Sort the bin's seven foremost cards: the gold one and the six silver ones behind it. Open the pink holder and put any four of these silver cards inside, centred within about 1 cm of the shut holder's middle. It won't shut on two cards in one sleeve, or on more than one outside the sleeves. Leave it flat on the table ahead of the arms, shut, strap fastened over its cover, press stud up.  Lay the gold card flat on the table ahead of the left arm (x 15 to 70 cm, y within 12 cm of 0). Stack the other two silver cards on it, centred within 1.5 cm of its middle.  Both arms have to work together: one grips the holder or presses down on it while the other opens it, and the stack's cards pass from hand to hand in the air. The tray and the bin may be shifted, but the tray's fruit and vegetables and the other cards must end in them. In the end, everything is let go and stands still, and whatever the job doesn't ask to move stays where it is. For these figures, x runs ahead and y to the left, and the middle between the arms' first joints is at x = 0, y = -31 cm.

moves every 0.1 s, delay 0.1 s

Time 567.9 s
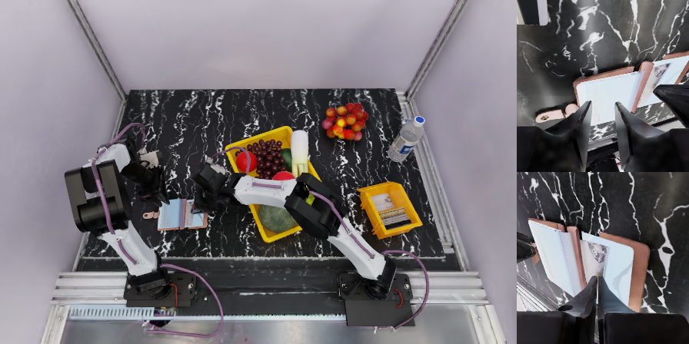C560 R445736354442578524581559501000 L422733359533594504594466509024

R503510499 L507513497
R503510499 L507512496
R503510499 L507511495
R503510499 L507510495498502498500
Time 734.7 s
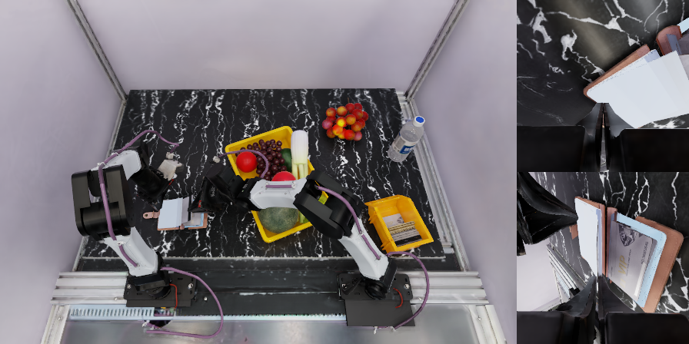C560 R444727351421559519560580505001 L418738356520598501582484446000

hold
R499498500
hold
R499498501
R500498501
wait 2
R499496500
R499494500
R500492500
R500490500
R499490500
R497490500
R498490500
R498490501
R498492501
R498493501
R498495501
R498496501
R498498501
R498499501
R498499501
R498499501
R498499501
R498499501
R498499501
R498499501
R498499501
R498499501
R498498501
R498497501
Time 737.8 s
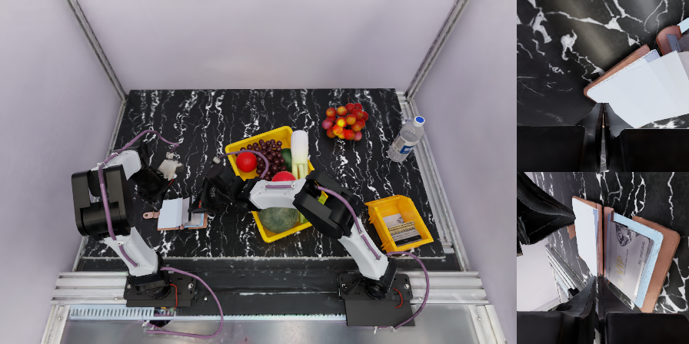C560 R445728351421559519561579504001 L418738356520598501582484446000

R498497501
R498497501
hold
hold
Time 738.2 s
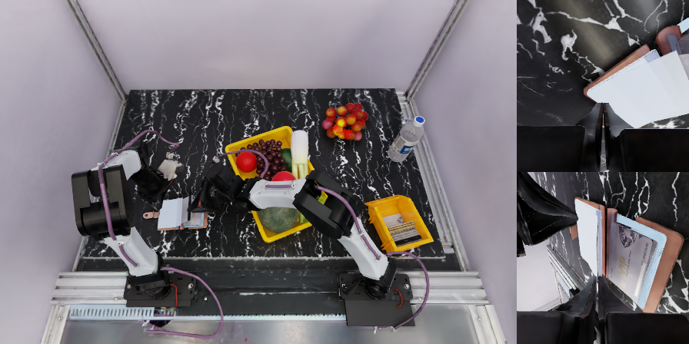C560 R444727352421558519560580505001 L418738356520598501582484446000

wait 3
R498502500
R496503500500500501500
R495504499
R494504499500500502500
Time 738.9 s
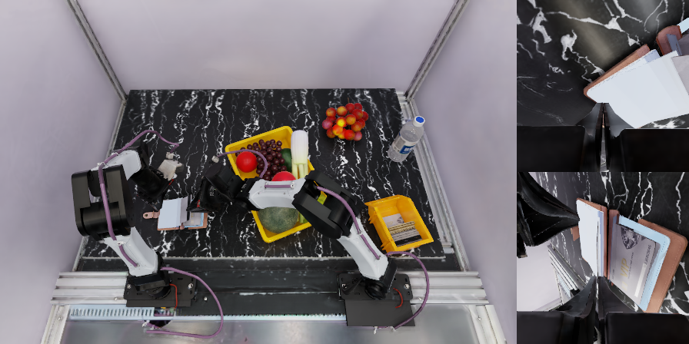C560 R443728352421558519560580504001 L418738356520598501582484446000

R493502499500500503500
R493502500500500503500
R495502500
R497501500
